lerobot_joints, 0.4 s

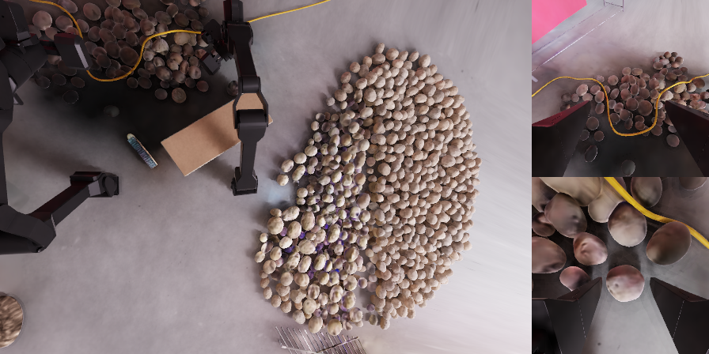R joints 6 129 98 -43 -16 -41, 483 -134 20, 24 30 -92, 75 -66 -2, 56. L joints -1 71 74 -45 0 0, 353 225 279, 75 -1 -66, -1 -100 0, 86. Camera 70 -123 861, -4 -23 -97, 1 -97 23
{"right_j1.pos": 5.6, "right_j2.pos": 128.9, "right_j3.pos": 98.1, "right_j4.pos": -43.5, "right_j5.pos": -15.8, "right_j6.pos": -40.8, "right_grip.pos": 65, "left_j1.pos": -0.8, "left_j2.pos": 70.8, "left_j3.pos": 74.5, "left_j4.pos": -45.1, "left_j5.pos": 0.0, "left_j6.pos": -0.2, "left_grip.pos": 100}

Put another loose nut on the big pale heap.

{"right_j1.pos": 5.7, "right_j2.pos": 129.6, "right_j3.pos": 98.4, "right_j4.pos": -42.9, "right_j5.pos": -15.7, "right_j6.pos": -40.6, "right_grip.pos": 65, "left_j1.pos": -0.8, "left_j2.pos": 70.8, "left_j3.pos": 74.5, "left_j4.pos": -45.1, "left_j5.pos": 0.0, "left_j6.pos": -0.2, "left_grip.pos": 100}
